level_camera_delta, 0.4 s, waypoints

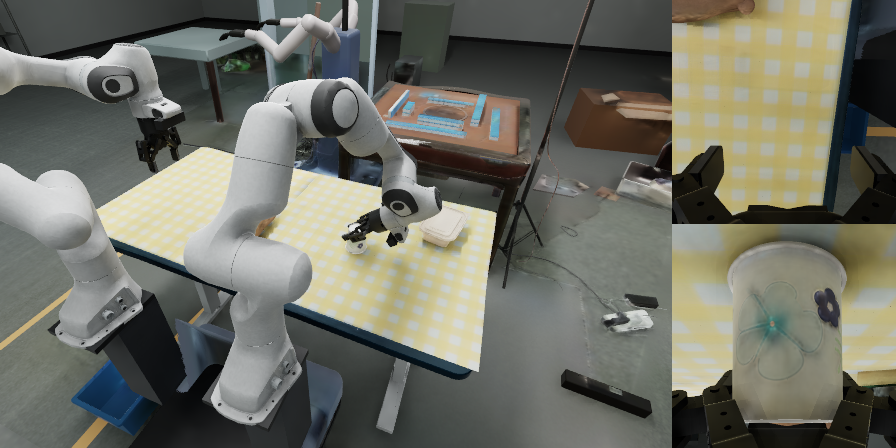R 45 764 931, -74 60 29, -37 -1 -93, 52. L -520 532 972, 1 100 -6, -33 -6 -94, 85. Camera 825, 0 62 79, 100 0 0

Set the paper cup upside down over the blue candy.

R500502498500500499526 L499500500500499500501
